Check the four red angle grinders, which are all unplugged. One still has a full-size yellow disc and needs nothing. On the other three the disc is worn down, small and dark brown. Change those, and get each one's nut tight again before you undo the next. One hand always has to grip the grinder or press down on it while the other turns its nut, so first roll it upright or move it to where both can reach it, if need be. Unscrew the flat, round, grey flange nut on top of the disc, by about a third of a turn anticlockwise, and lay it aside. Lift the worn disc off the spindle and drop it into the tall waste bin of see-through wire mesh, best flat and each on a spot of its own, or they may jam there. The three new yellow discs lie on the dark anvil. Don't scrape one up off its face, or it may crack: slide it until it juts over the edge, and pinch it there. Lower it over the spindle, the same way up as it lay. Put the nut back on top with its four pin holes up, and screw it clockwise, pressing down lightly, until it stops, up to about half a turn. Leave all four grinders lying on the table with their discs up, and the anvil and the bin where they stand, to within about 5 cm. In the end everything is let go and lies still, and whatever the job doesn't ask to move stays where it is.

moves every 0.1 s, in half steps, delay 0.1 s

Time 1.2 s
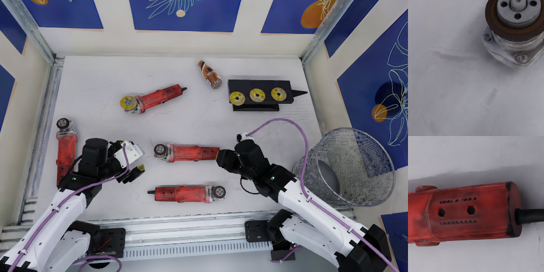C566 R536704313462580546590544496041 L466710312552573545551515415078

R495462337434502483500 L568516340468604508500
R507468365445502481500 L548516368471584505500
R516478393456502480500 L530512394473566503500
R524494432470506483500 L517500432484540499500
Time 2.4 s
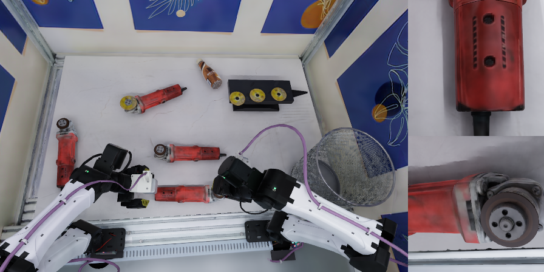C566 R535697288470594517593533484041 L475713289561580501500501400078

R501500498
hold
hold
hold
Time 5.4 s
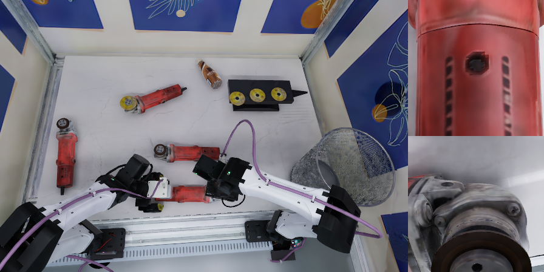C566 R534715287499600499598500482041 L486729288561579500500500400078

R504512501
R504512501
R504506506 L499500497500500500460
R506498508 L499500497500500500460
R506500508499500496460 L499500497500500500460
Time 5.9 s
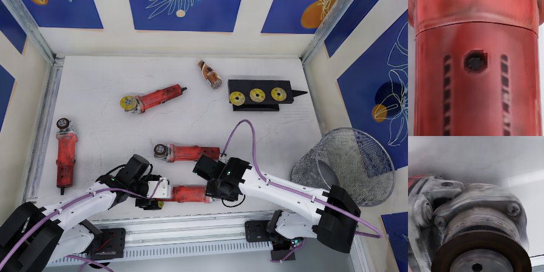C566 R534715287500600499598500482041 L486729288561579500501500400049

R503500510499500497460 L499498497500500500460
R499500510500500500475 L499498497500502500460
R497500508501500503475 L499498497500502500460
R495500507501500503475 L499498497
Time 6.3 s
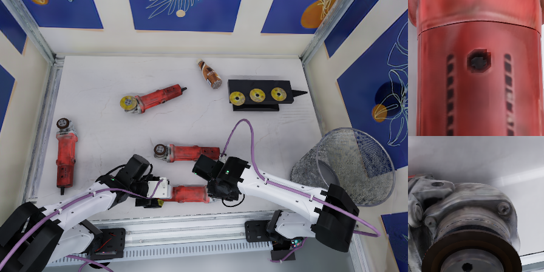C566 R535715287502600498598497482026 L486729288561579500501500400049

R495500509501492503490
R495500507503484503490
R495500507503466503490
R495500507503448503490
R495500507502422505490
R495500507502402505490
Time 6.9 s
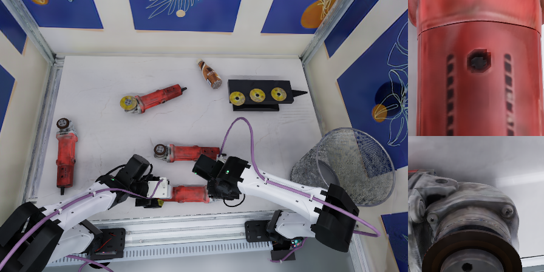C566 R535715287503600498600497500026 L486729288561579500501500400049

R495500507502382505490
R494500506502368505490
R493498508502352505490
R491496507502342507490
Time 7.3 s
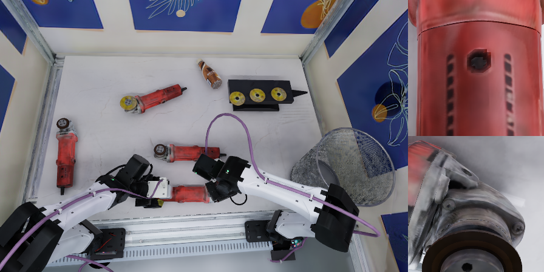C566 R536715287503600498588498547026 L486729288561579500501500400049

R491496507500336506490
R489494507500332506490
R488494504500332506490
R488494504499334508490
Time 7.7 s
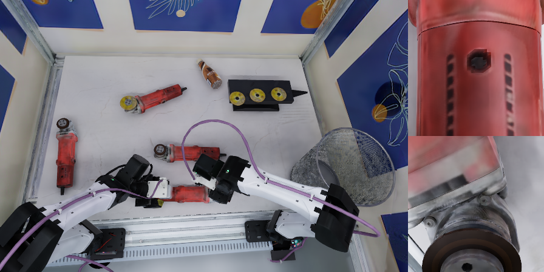C566 R537715288505600499532499595026 L486729288561579500501500400049

R488496504499360508490
R487498502497384508490
R487494500499424508490
R489492500501454509490
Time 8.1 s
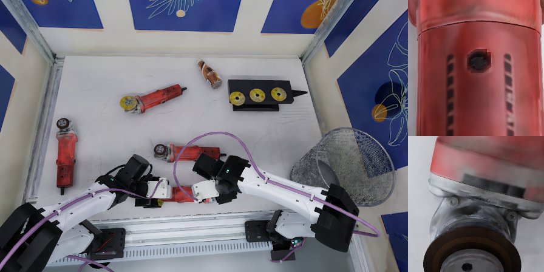C566 R537715289505600500464501593026 L486729288560580501500500400049

R487478500505476517490
R487466500509486522490
R487450500514492532490
R487438502518494538490
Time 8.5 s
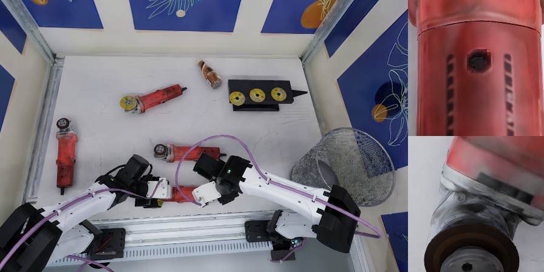C566 R535712290499600503456496590026 L486729288560580501501500400049

R495446496516496533490
R508464490509496522490
R513488486500496511490
R511498487498496506490
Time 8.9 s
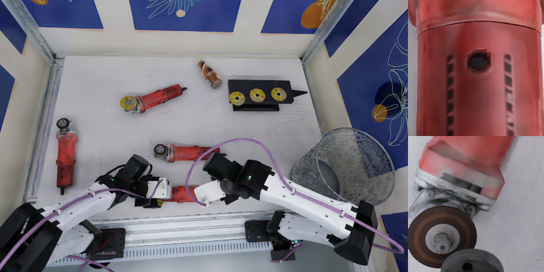C566 R533704291484598512457482588026 L486729288560580501501500400049

R509502486
R509502486
R509502486
R509500486
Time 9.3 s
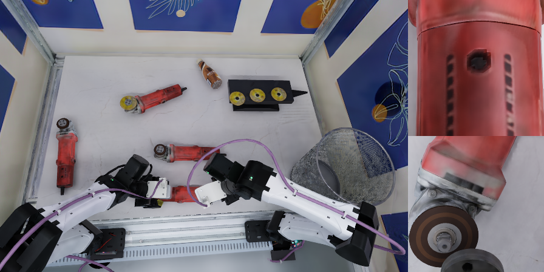C566 R534704290484598511456482588026 L486729288560580501501500400049

R508498490
R505498493
R503500497
R503502497
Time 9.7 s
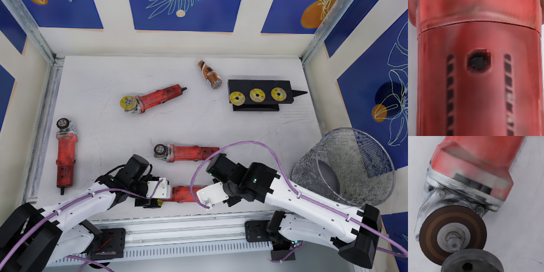C566 R534704289482598511455482588026 L486729288560580501501500400049

hold
hold
R511508512499508497490
R522514522497516497490
R544536549496534499490
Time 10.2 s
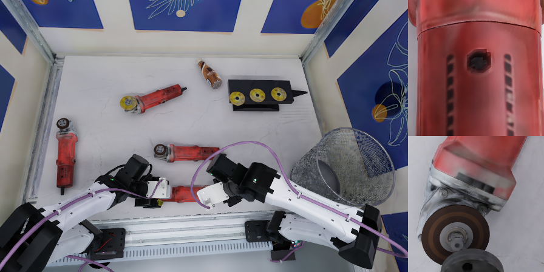C566 R536705290483598510458483589026 L486729288560580500501500400049

R559552569498546499490
R570574579500552500490
R570582584504552501490
R560588572499544496490
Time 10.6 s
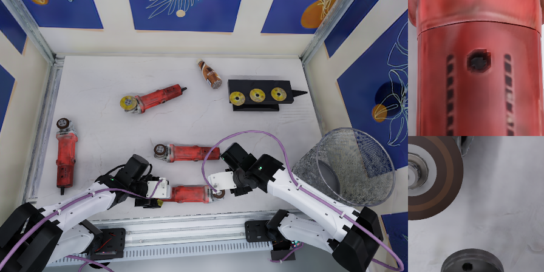C566 R547714299488599511480487597026 L486729288560580500501500400049

R550590564494536492490
R529580546488522487490
R516568533486512487490
R505550521488506487490
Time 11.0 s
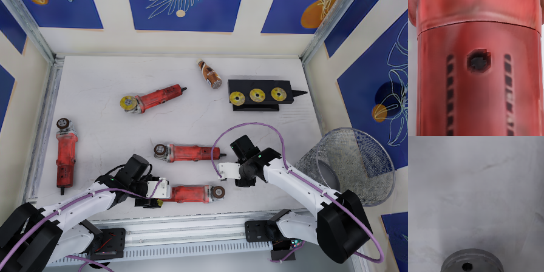C566 R556729306495600505500495600026 L486729288560580500501500400049

R501536515489502488490
R499520516496502492490
R497510520499502496490
R497502522
